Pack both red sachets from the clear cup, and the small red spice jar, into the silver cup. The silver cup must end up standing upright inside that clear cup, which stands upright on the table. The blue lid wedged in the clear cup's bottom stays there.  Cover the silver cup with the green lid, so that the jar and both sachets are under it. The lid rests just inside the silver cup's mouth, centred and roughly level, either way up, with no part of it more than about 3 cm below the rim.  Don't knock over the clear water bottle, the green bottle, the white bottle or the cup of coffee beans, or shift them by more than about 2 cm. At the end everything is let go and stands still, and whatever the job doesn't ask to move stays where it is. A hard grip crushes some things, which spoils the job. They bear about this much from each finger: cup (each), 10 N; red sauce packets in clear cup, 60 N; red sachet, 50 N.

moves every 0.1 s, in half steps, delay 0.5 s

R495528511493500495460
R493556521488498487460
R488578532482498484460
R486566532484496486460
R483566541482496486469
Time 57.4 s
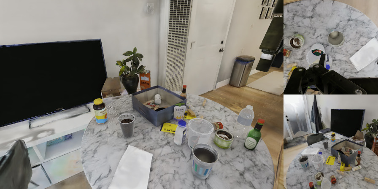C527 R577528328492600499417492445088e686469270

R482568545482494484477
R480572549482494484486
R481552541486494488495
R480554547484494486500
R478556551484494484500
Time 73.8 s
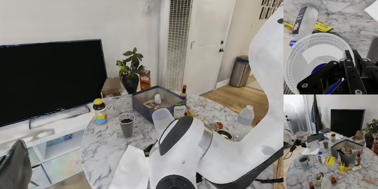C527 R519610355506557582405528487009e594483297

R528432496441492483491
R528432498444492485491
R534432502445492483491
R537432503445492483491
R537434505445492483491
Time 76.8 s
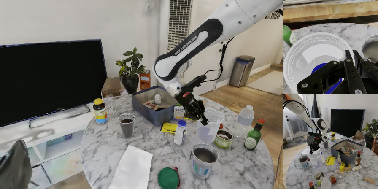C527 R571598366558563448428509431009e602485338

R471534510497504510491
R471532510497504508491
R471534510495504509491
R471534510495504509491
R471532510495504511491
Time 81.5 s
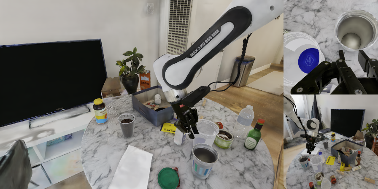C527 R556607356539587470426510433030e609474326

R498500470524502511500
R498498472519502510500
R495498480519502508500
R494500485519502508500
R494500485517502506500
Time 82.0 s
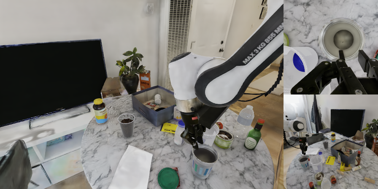C527 R555607344527596492424516437030e619464316

R494500485515502506500
R492500485515502506500
R492500485515502506500
R493498489513502504500
R495496493510502503500
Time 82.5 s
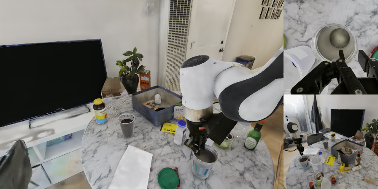C527 R554608339521598503423518439030e623462313

R496496499506502503500
R494494503
R495494505
R495494505
R497496504
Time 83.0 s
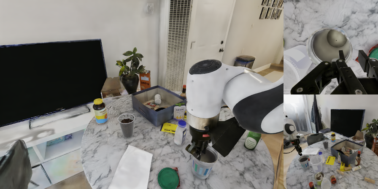C527 R554609335518598510422520441030e624461311

R496498502
hold
hold
hold
hold
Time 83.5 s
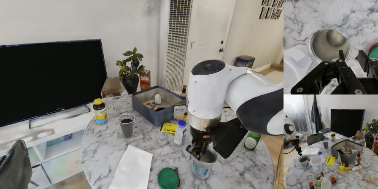C527 R553609335516598512421520442030e625461311

hold
R501516504
R501530504
R501540504
R500546502
R500542502
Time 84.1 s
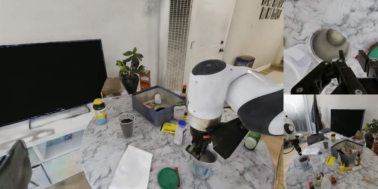C527 R553609335516598512421520442030e624461311

R500538502
R498532502
R498530502
R498530502
R499528504
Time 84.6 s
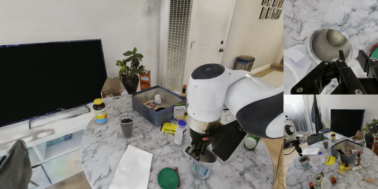C527 R554612336516598512421520442030e622462312

R499526504
R497522504
R496516502
R496514502
R494512503
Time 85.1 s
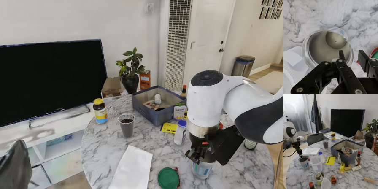C527 R554616336517598512421520442030e619464312

R494512503500500500470
R496510502502500500470
R497508504502500498472
R497504504500500500481
R496502502500500500490
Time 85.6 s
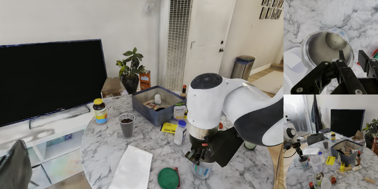C527 R554618336517598512421520442030e618464313

R498500502500500500495
hold
hold
hold
hold
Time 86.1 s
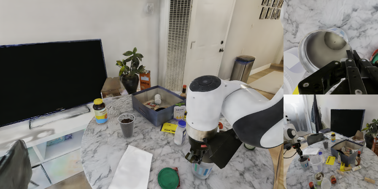C527 R554619336517598512421521442005e617465313

hold
hold
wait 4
R502486498
R502472498
R502426502
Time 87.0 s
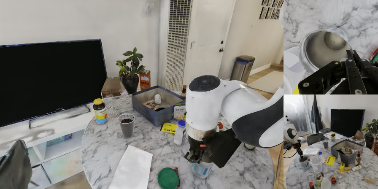C527 R554619337517598512421521442005e617465313

R504380503500502498496
R512342513500504498496
R518324516498506498496
R530324526496506501496
R539332539496504501496
R553354566496504499496
R559372585496506499496
R560410591496506499496
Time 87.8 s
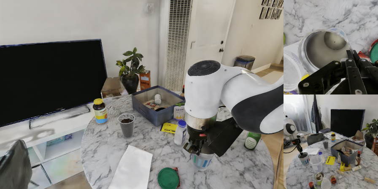C527 R552606339517598513420522444005e625461312

R556442590496504499496
R553466580
R540480559
R534494548499500496496
R527502541
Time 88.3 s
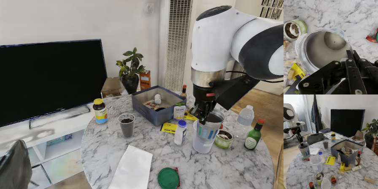C527 R557579350517598513418521447005e645456309

R525508539499500496496
R523512539
R519512538
R515510534
R510508531
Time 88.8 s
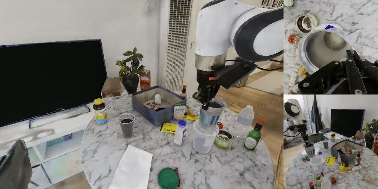C527 R564575363516598510417519448005e649455310

R510506529
R510506529504498499496
R510506529
R509504525
R507500519
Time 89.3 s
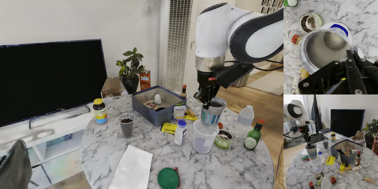C527 R567578367518598509416520449005e648456311

R506498515
R506496515
R504496516
R504496516
R504496512
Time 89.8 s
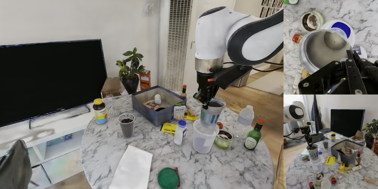C527 R568580370518598510416520450005e647456312

R503496506
hold
hold
hold
hold
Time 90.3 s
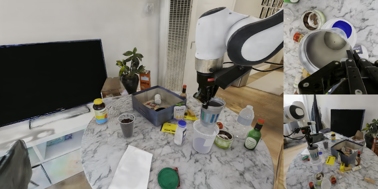C527 R568580372518598511416521449005e647456312

hold
hold
hold
R502528498
R502558498
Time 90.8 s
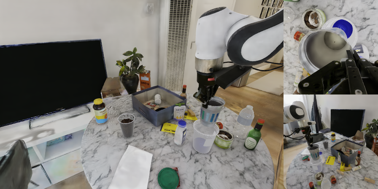C527 R568579372518598511417521449005e646456312

R502558498
R504576498
R502584498
R502594498
R504594498
R504574498
R504564498
R502554498502506500496
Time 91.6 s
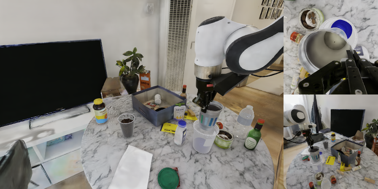C527 R568587372517598511417521448005e643457314

R502550498502506500496
R504544498500506500496
R504536498500506500496
R504532498500506500496
R503528496502506500496
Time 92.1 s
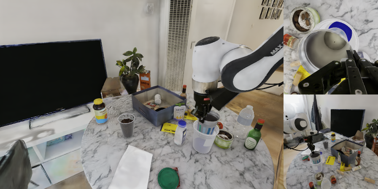C527 R568600372518598511418521447005e634459317

R501528496502506500496
R501530496502506500496
R503524496
R503522496
R503520496
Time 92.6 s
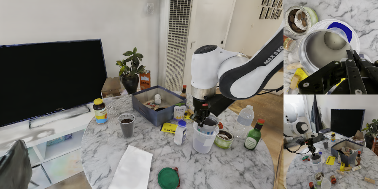C527 R568606372518598511418521447005e629461319

R503516496
R503514496
R503512496500506500514
R503510496500506500510
R504508498500504500509
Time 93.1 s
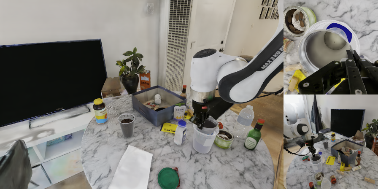C527 R568609372518598511418521447005e627462320

R502506498
R502504498
hold
hold
hold
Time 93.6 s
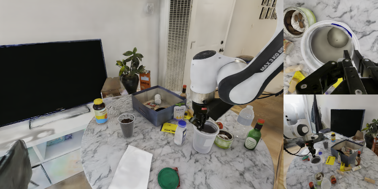C527 R568610372518598511417521448014e626462320

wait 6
R499472496
R495442495
R514436516494488499500
R535434540488478500500
R540444545486476500500
R551458554482472498540
R558466555479468497540
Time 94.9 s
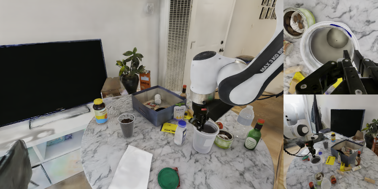C527 R568610371518598511417521449014e627462320

R546472544479470497540
R547476550479468497535
R546478557479466495527
R537480552481470496518
R538490560479470495510
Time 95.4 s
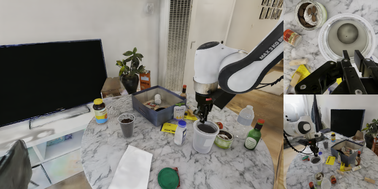C527 R576604380518598507425518437025e632460321

R540498563479466493500
R534502558481470492500
R536512562481470490500
R537520566479468491500
R530520559481470492500
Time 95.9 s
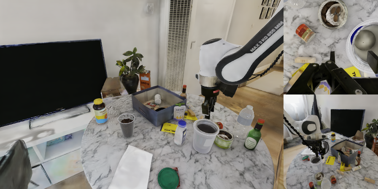C527 R586602389519598501438513422061e634461324

R530530561481470490500
R530540561480468488500
R523536553481470490500
R519550552482470488500
R514554547482470488500
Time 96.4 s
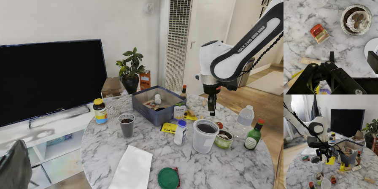C527 R595606398525597496453508412061e631463329

R509554541484470488500
R502536534489478489500
R496530529491480491500
R493522525493480491500
R491520523493482493500
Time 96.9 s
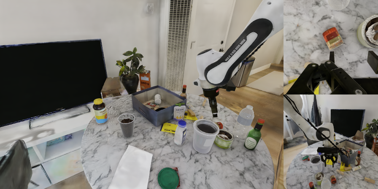C527 R603615406532595492470502405061e624469337

R493516523493484493500
R493512523493486495500
R493510523495486495500
R493506521495488495500
R490506519495488495500
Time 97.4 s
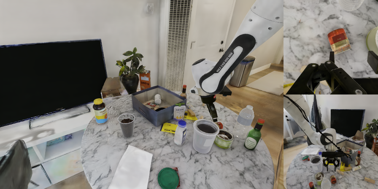C527 R605625409539592491482498402061e617477344

R490506519496488497500
R490500519496490497500
R490494519498492498500
R490490519498494498500
R490488519498494498500
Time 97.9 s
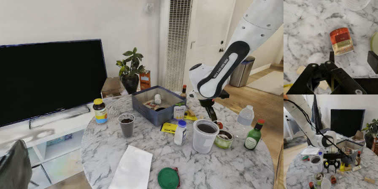C527 R606630410542590491487496401061e614480346

R490486519498494498500
R490486517498494498500
R494488513
R495492509
R498496502
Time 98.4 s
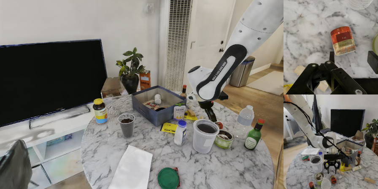C527 R606632410543590491489495401061e613482347

hold
hold
hold
hold
hold
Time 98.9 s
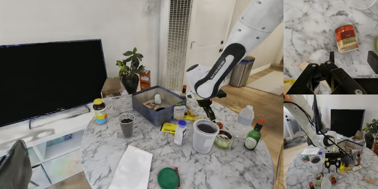C527 R604630412543590492491495401061e613482347

hold
R506510497498494502500
R512522496497488504500
R517536494493482507500
R519544491493480507500
R519544491493480509500
R515540492495482509500
R509528493497488508500
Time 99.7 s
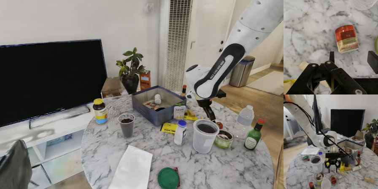C527 R605630412544589491493494400061e613483348

R505522493499490506500
R503518494499490506500
R503520494499488506500
R505522493499488506500
R507520495499490506500
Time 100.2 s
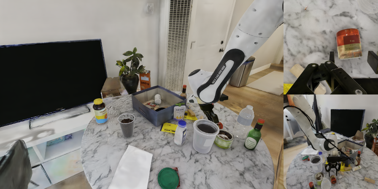C527 R609637411543590490504488401061e613485351

R505518495499492506500
R504512498501496506500
R502508498501498506500
R500506498503498506460
R498506498503498506460
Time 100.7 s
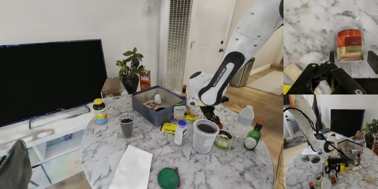C527 R610640410543590491510485402061e613486352

R498506496503498506460
R499504496502498504460
R499502496501500504460
R499502496501500504460
R499502496501500504460
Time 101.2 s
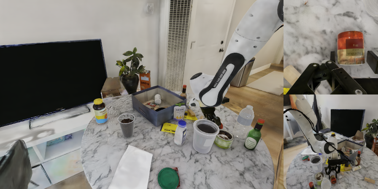C527 R610641410543590490512484402054e613487353

R499502496
R499502496
R499502496
R499502496
R499502496
